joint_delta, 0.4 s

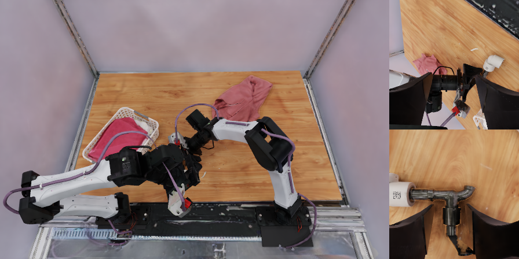R joints 45 120 77 -25 -44 -56, 234 77 20, -31 69 -66, 93 37 -5, 53. L joints -74 57 58 -50 9 82, 90 41 217, 4 -67 -74, -36 69 -64, 74. Camera -182 18 953, 52 1 -86, 1 -100 -1

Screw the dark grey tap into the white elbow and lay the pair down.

R457423592278504439501 L500500500500501500501
